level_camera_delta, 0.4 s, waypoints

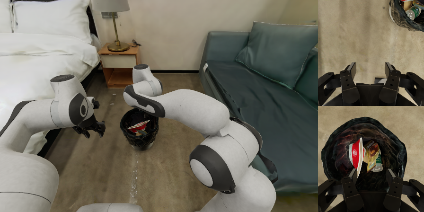R -87 608 584, -3 100 6, 55 7 -83, 56. L -311 561 376, 0 100 1, 99 0 10, 55. Camera 980, 2 68 73, 100 -2 0

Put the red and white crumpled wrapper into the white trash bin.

R501477474493500496501 L500500500500500500499
